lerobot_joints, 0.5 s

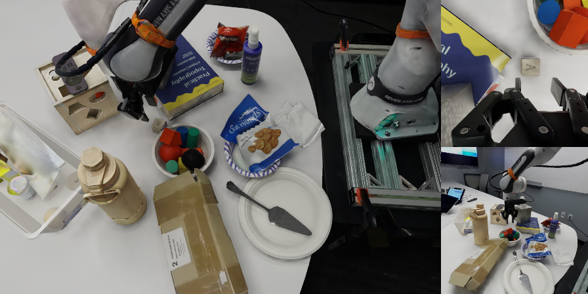R joints 9 33 -4 -106 8 131 14, 598 69 85, -16 5 -99, 25 97 1, 46. Camera 384 514 776, 3 -46 -89, -100 -7 1
{"j1.pos": 8.6, "j2.pos": 33.4, "j3.pos": -3.5, "j4.pos": -105.6, "j5.pos": 7.7, "j6.pos": 130.6, "j7.pos": 13.6, "grip.pos": 52}

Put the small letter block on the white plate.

{"j1.pos": 9.6, "j2.pos": 33.9, "j3.pos": -4.3, "j4.pos": -105.3, "j5.pos": 7.3, "j6.pos": 130.2, "j7.pos": 14.6, "grip.pos": 52}
